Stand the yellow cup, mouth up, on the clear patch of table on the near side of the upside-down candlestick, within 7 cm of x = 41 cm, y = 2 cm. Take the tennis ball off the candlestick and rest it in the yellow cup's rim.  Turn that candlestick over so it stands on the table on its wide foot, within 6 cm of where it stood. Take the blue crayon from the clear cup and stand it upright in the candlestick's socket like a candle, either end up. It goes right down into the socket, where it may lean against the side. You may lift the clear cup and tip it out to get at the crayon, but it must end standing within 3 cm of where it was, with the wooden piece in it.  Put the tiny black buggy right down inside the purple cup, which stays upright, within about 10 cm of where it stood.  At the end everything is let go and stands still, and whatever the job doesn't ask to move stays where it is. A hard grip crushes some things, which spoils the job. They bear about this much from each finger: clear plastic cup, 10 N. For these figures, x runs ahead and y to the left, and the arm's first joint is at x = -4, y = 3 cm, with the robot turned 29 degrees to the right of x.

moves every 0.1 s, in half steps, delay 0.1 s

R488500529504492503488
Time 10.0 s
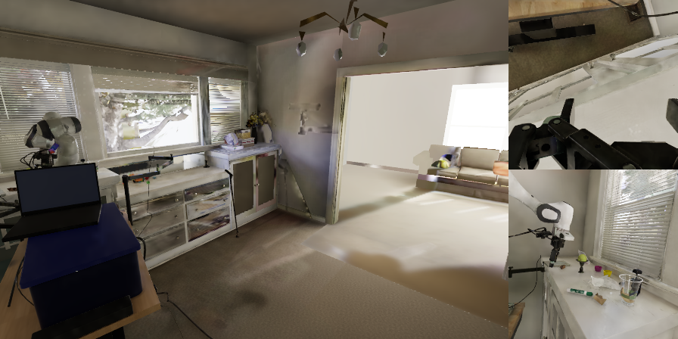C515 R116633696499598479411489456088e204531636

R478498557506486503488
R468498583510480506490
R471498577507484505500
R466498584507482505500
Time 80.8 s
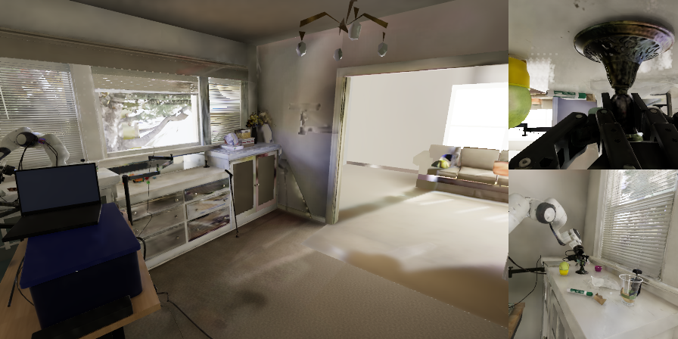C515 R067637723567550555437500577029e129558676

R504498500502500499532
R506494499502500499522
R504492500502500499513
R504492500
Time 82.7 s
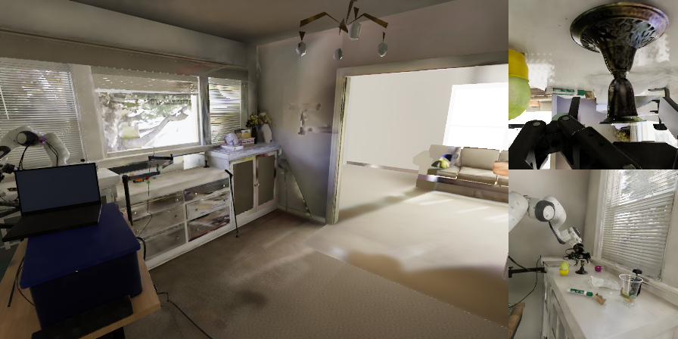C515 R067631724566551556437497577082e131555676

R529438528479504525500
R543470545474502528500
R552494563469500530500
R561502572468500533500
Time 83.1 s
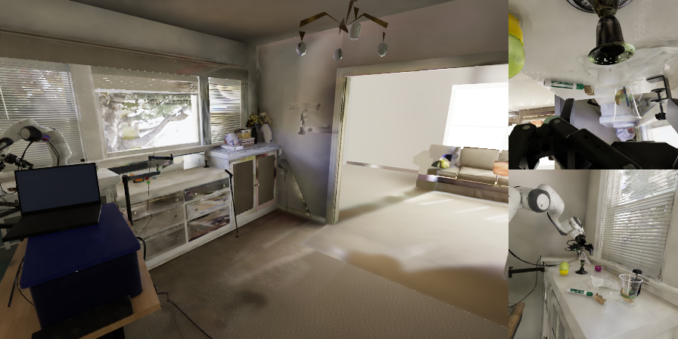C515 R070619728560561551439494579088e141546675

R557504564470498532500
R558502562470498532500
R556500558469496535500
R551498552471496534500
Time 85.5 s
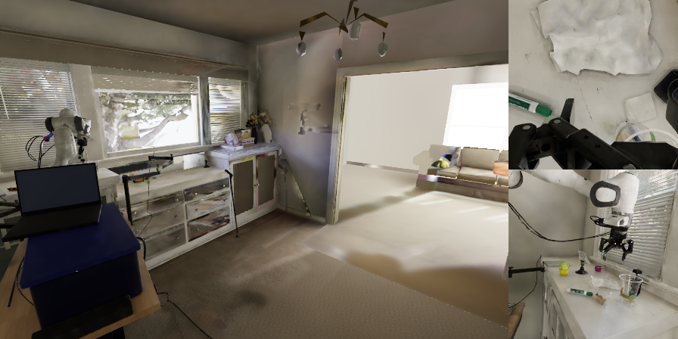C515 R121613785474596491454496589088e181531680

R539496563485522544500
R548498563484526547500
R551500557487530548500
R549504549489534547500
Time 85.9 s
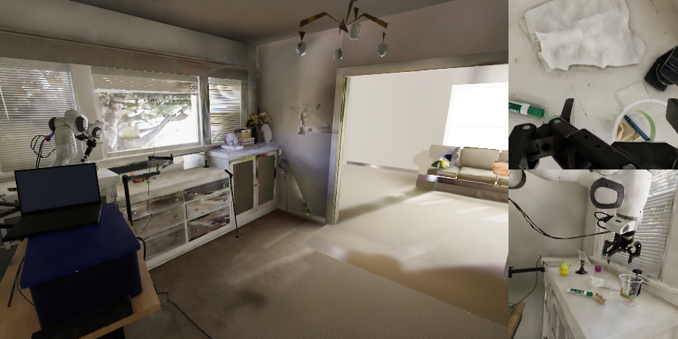C515 R129614792454588489467495594088e183532684

R548508538491536543500
R548510533491536543500
R548508533493538542500
R551508536496538543500
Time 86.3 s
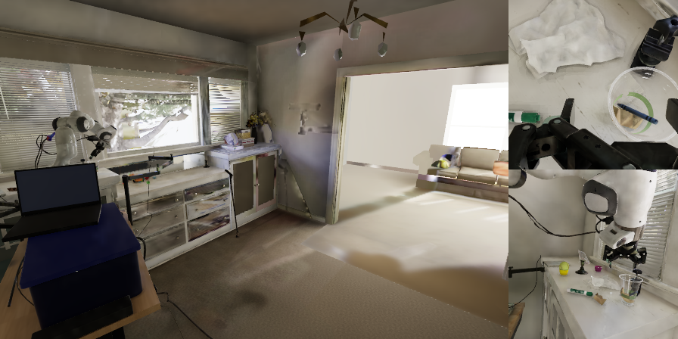C515 R139615797435576494486496599088e187532685

R548512535497538540500
R546516534498536538500
R531536533500532538500
R518552533502528538500
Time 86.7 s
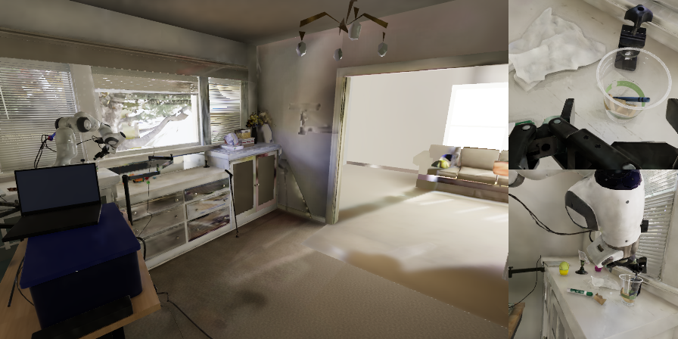C515 R147617799421561505505499600088e190532686

R508548532504520528500
R501554531502514521500
R495550532505510518500
R492544532507508517500
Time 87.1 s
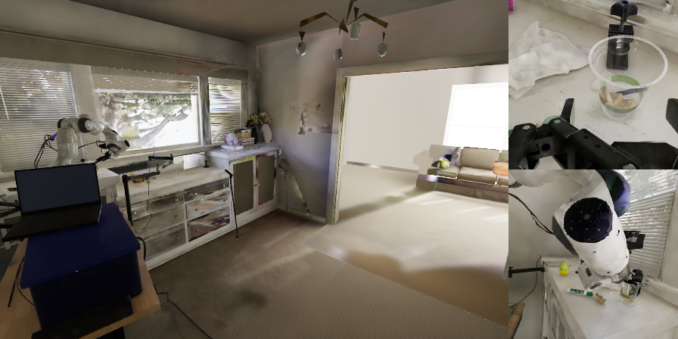C515 R149625800414549512514502599088e191533689

R494540531506506515500
R496534530505506513500
R496526527504506512500
R495520525506504511500
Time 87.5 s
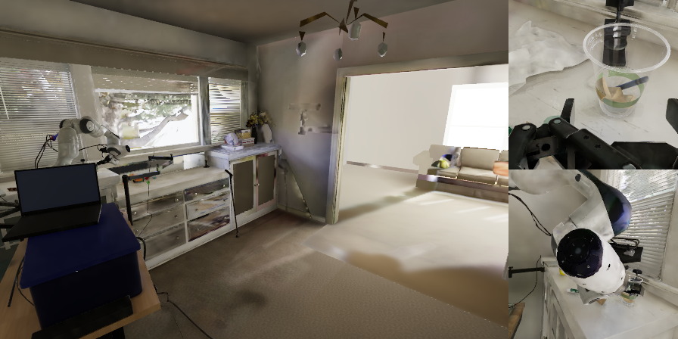C515 R148631801412544515517501599088e190535693

R495516525506504511500
R494514523506504511500
R494516523504504512500
R496512522504502512500
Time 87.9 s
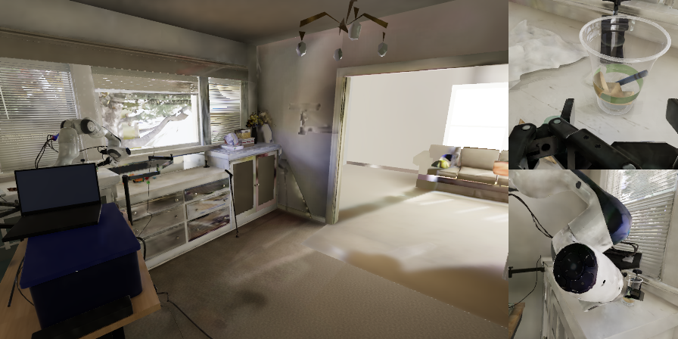C515 R148634802411542516519501598088e190536695

R496506522503502510500
R496502522504502507500
R496498522504502507500
R496494522504500507500
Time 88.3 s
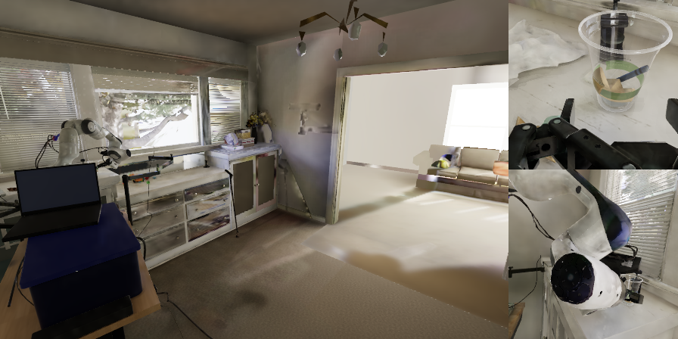C515 R148636802410540517519501598088e190537696

R496496522504500507500
R497498520
R499500519
R499500514
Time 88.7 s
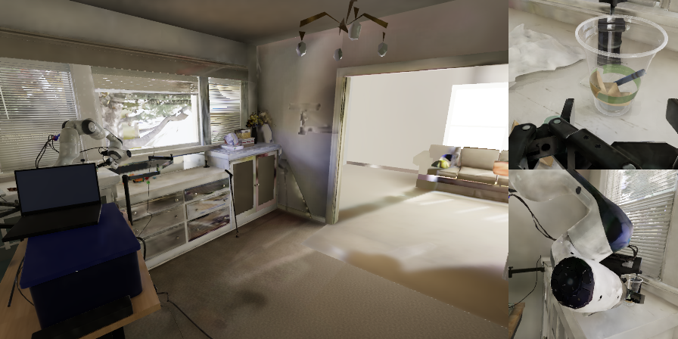C515 R147635803409538518519501598088e191538697

R499500510
R498500505
R500498500
hold
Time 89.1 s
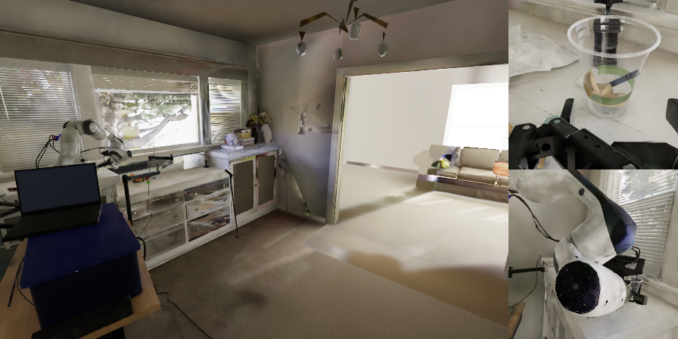C515 R147635805409537518519500598088e191539699

R500498496
R500498496
R500498496
R500498496
R500498496
R500498496
R500498496
R481502499
R464504501
R446508504
R437514509
R434520513
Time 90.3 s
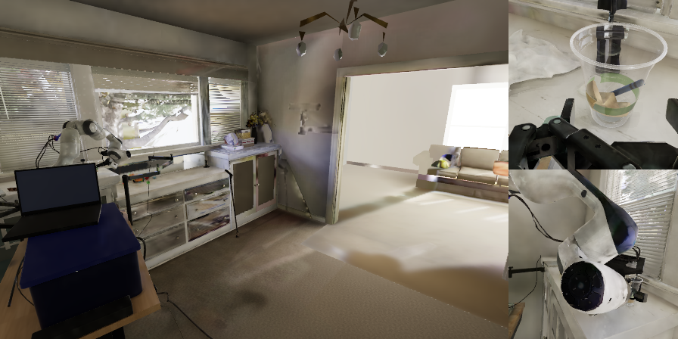C515 R143635805408536517518500598088e190539699

R435524514499504494500
R441524516498504496500
R446522518
R464512517500504504500
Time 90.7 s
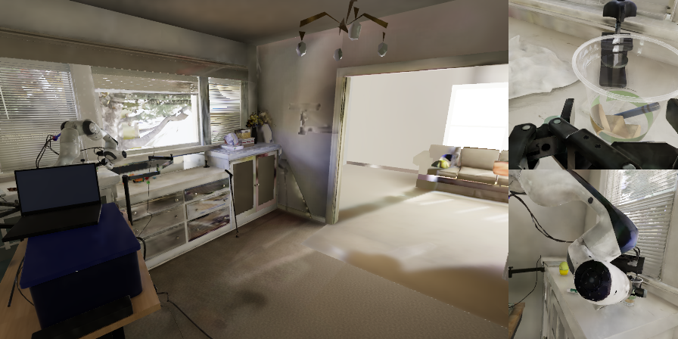C515 R133635805408535516518500598088e188539700

R479502516501504511500
R491494516503504519500
R494486514506502524500
R498484513507502526500
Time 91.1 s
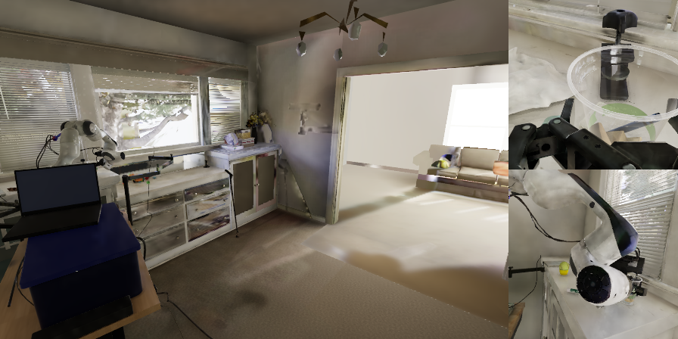C515 R129634806406529518519501598088e187540701

R499482512507500526500
R499478510507500521500
R499472510504500516500
R498464508503500510500
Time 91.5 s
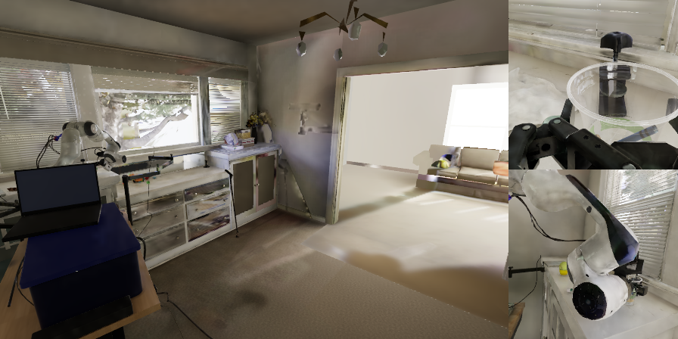C515 R129630806403517519519501598088e188541703

R496458509
R497466506
R497474506
R497484504
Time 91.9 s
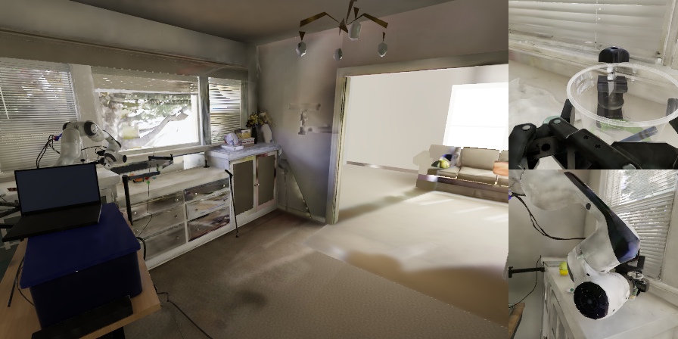C515 R129626807403514519519499598088e188541702

R499490503
R499494503
R499494503
R499494503
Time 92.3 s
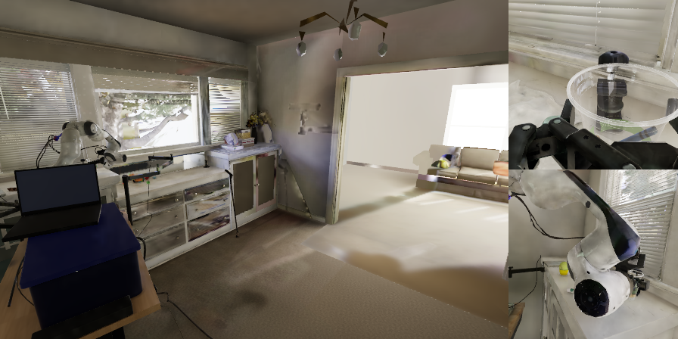C515 R129625807403514519519500598088e188540702

R499496503
hold
hold
hold
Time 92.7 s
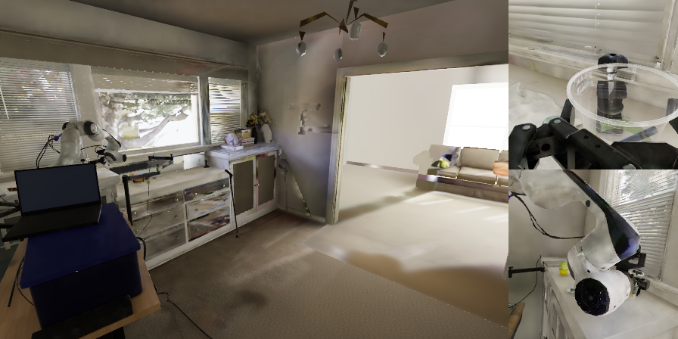C515 R129624807403514519519501598088e189540701

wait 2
R518502495516506491500
R535500493531510486500
R551500484544514481500
R559500475550514480500
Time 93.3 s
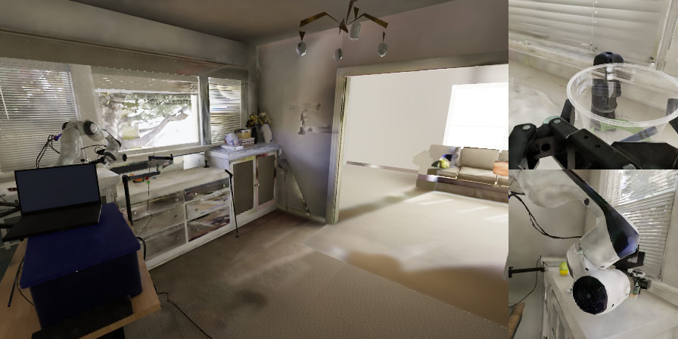C515 R131624809404515522521493597088e189539700

R564500468552516479500
R565500465554516478500
R562502464553516476500
R562502464553516476500
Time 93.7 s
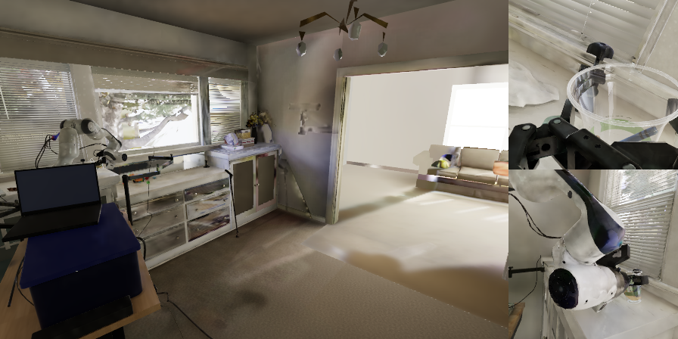C515 R140623807407517533526467591088e190536694

R561500465553516476500
R561500465556516477500
R561502465556514477500
R559502466556514477500
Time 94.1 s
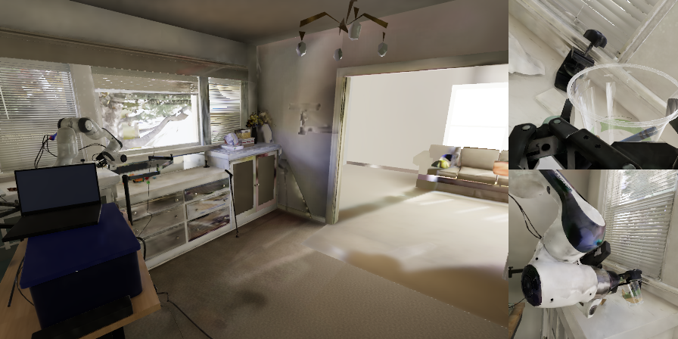C515 R148623804412516544528442577088e192533687

R554506469555510475500
R547508473555508475500
R540510474556504474500
R535510477557500476500
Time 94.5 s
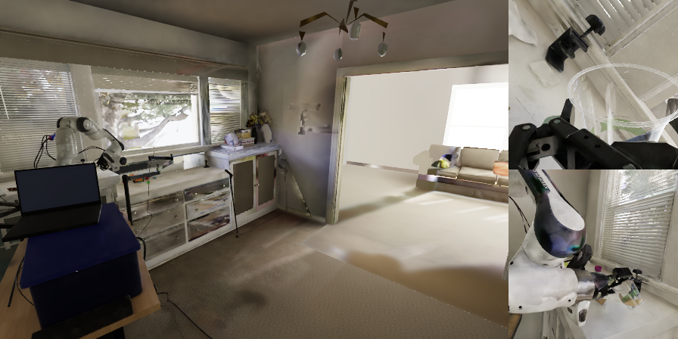C515 R156624802416514553524422558088e193532684

R532508476557498476500
R534510479558498478500
R535512481558498478500
R534516484558498478500
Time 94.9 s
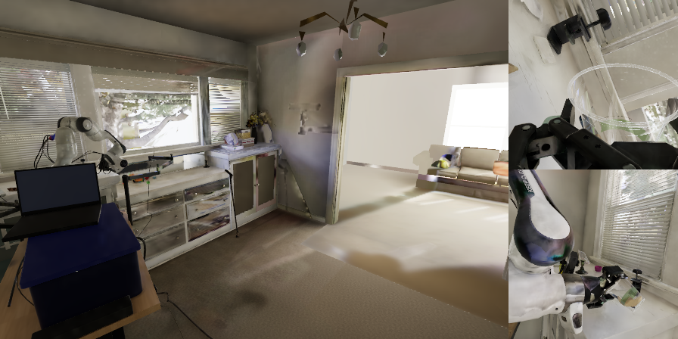C515 R160625799417509555513407535088e194532683

R534520484557498476500
R534522486556498477500
R526520488549498481500
R519518490542498484500
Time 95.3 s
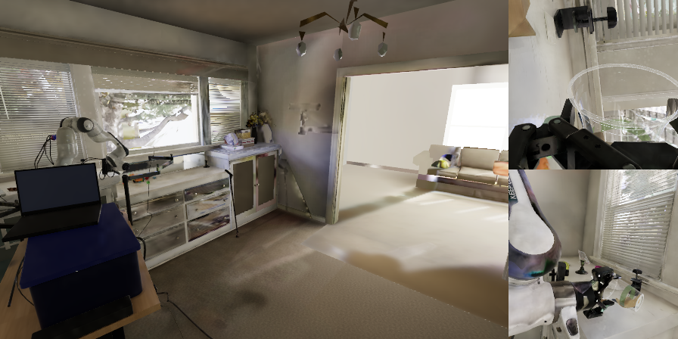C515 R165626798418504557502400509088e196532686

R510514493534498486500
R506512494530498488500
R504510498527498490500
R504508498527498490500
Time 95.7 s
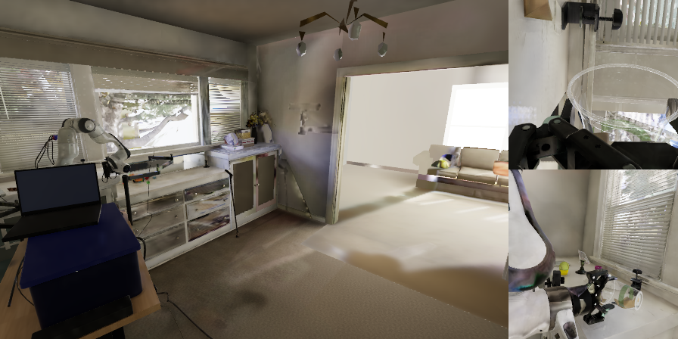C515 R166627797417501556495400495088e196533688

R506508499525500491500
R507508501525500491500
R507508501525500491500
R507510501525500491500
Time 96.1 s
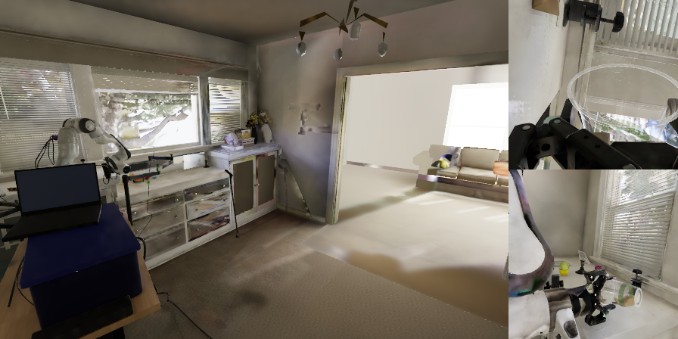C515 R166627797417499556491401485088e197534689

R507510501527500490500
R506510503527500490500
R506510503524500489500
R506510503524500489500
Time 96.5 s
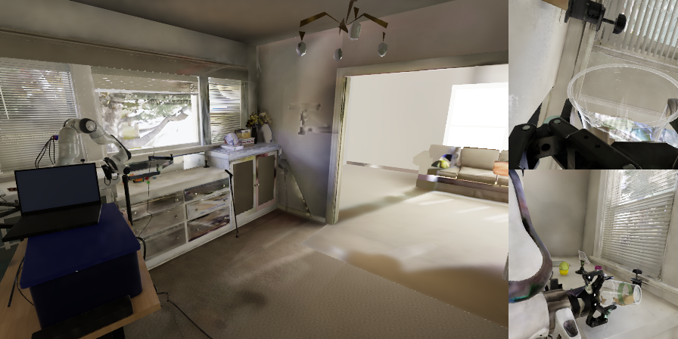C515 R166627796417497556487404476088e197534690

R506508503525500491500
R507508505527498490500
R512508509525498491500
R517506516520500491500
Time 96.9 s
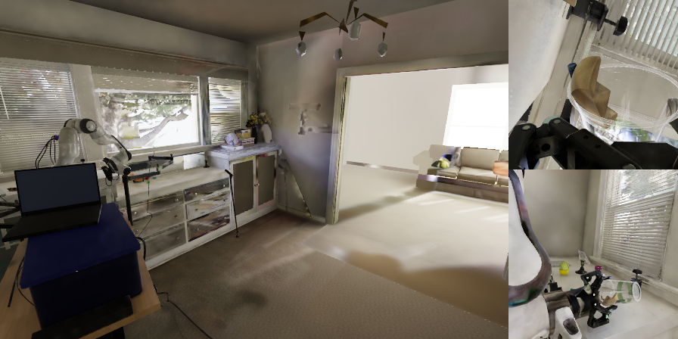C515 R166627796417495555484407467088e197535691

R521504523519500492500
R525502525517498493500
R519504519513498495500
R518506517512498496500
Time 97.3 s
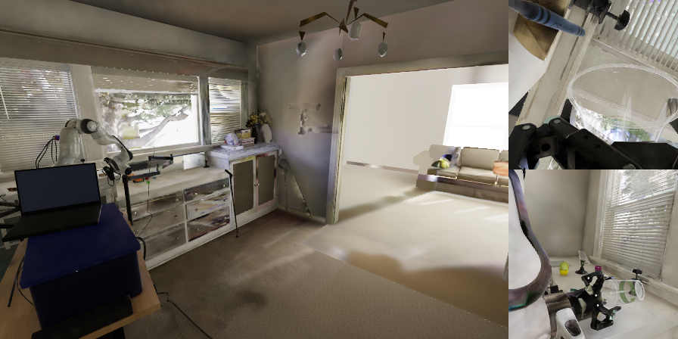C515 R168626799417494555481410462088e198536693

R516508517511498494500
R515506515511498494500
R516506517511498494500
R517506516511496494500
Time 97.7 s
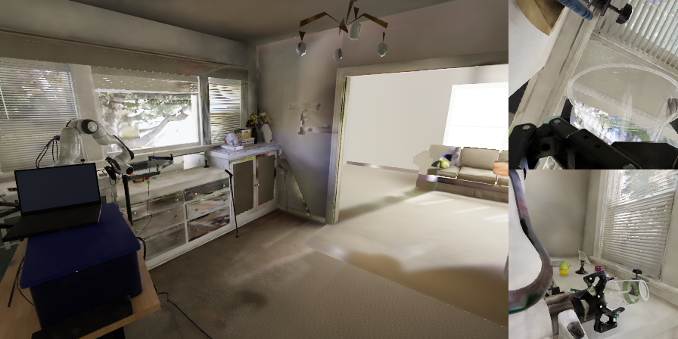C515 R170625801417493556480411460088e198536694

R517506516511496494500
R516508512511496494500
R510512506509496495500
R507514501507496496500
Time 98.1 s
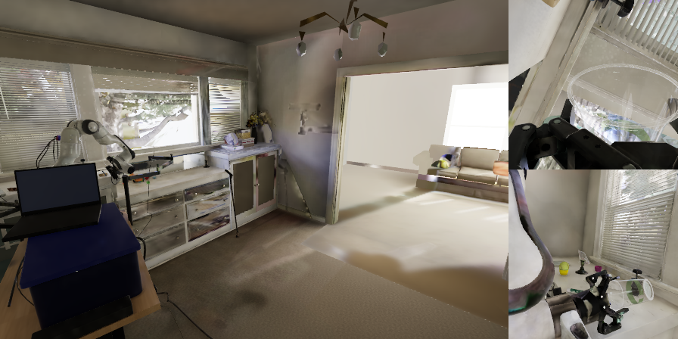C515 R172624804417493556479412458088e198537695

R504514498507496496500
R505514497507496496500
R505512497507496496500
R504512498504496495500
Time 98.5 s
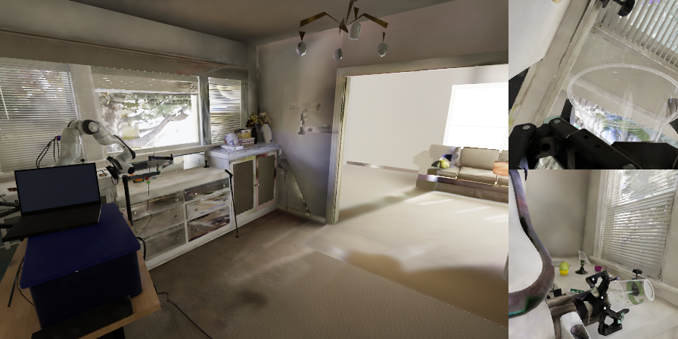C515 R172625804417492556479412457088e199537696

R501510497503496496500
R496506497
R495502498
R495500498
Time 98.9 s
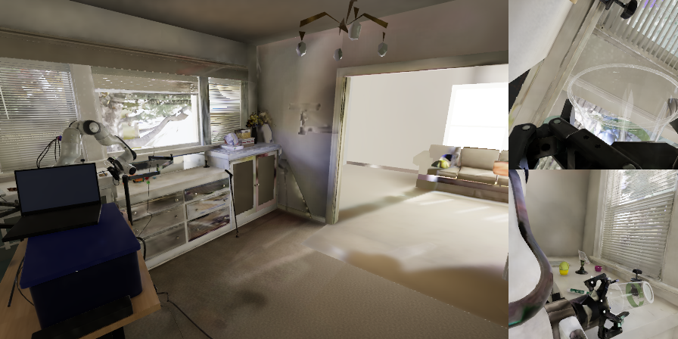C515 R173626804416492554479413455088e199538697

R496498500
hold
hold
hold
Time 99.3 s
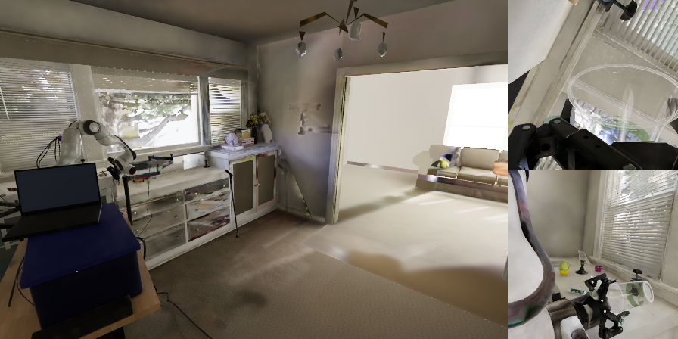C515 R172626804416492554479413455088e199538698

hold
hold
R495496498483502507500
R490492499468502513500
R485490497456502519500
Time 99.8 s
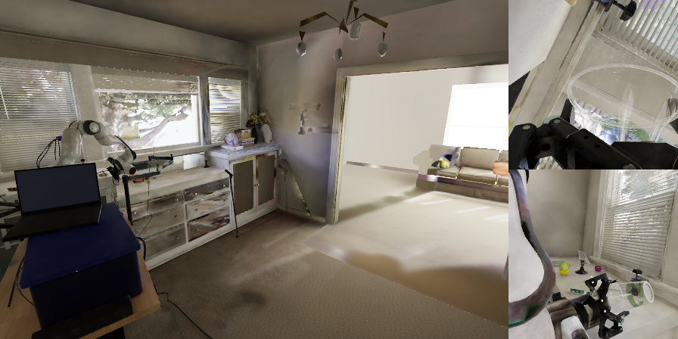C515 R172626804416493554480412457088e199538697

R482486496450504520500
R483482493448504521500
R481482490446506522500
R480482488446506522500
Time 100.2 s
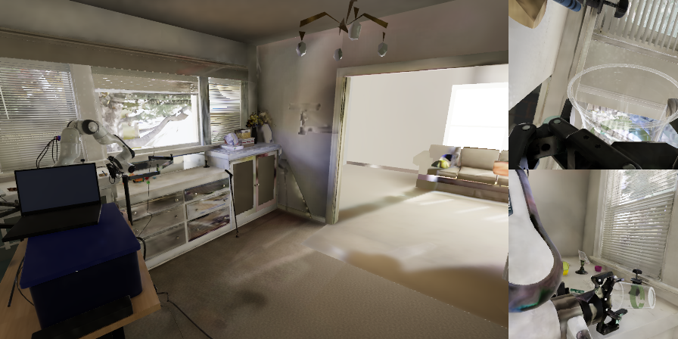C515 R170626804416497554490403478088e197537695

R476484486443506521500
R474486485443506521500
R469488485443504521500
R468490483443504521500
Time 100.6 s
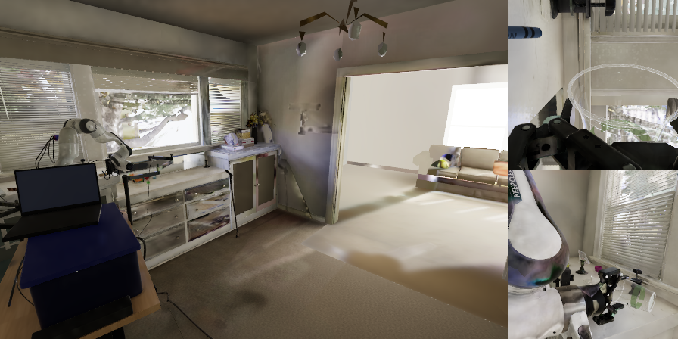C515 R167624805417502555501400504088e196535691

R467494481443502521500
R469494480443502521500
R470494482443502521500
R470494482443504521500
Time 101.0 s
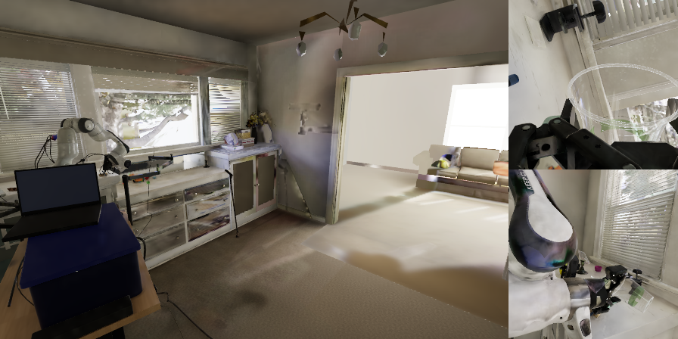C515 R163623804416507554512405530088e194533688

R468494483442504520500
R468496483442504520500
R468496483442502520500
R465498489444500519500
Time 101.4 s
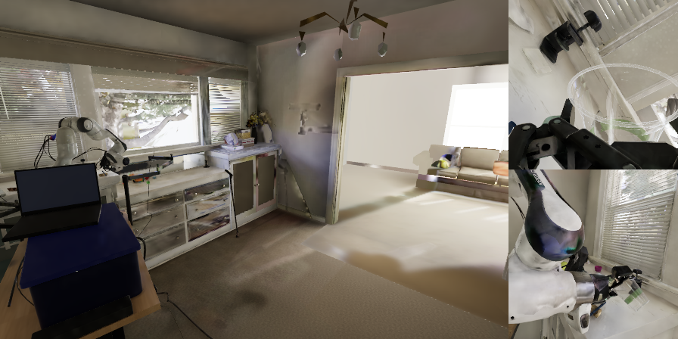C515 R159622803415512551521418554088e193532686

R461500496444498519500
R455502506444494519500
R449506516443492517500
R446510522443490517500
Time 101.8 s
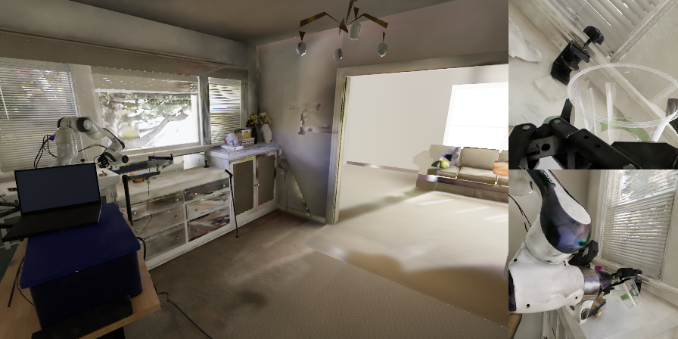C515 R153622802412515545527437573088e192532685

R445516529443488517500
R445522532444488519500
R445522532445486520500
R444522530443486521500
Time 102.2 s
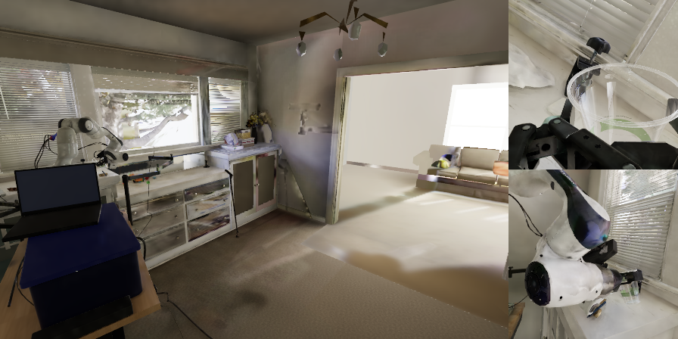C515 R145622804408518535526460588088e191534690

R444520530443486521500
R448518530448486521500
R452516528451486519500
R465522523465490514500
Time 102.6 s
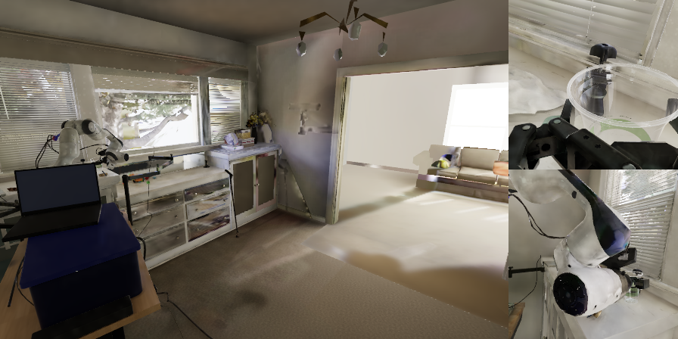C515 R138624807404516525523486596088e190538698

R478528519475494509500
R486532512485496506500
R492532507488498504500
R496534505490498494500
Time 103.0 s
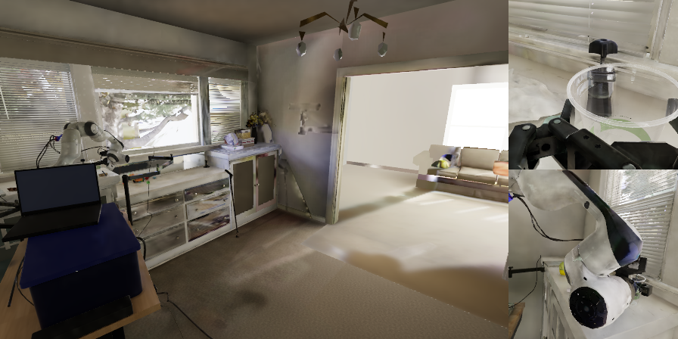C515 R135628809403515520520497598088e189542704

R497534504490498485500
R498534505490500481500
R497524506491502484500
R497520506491502484500
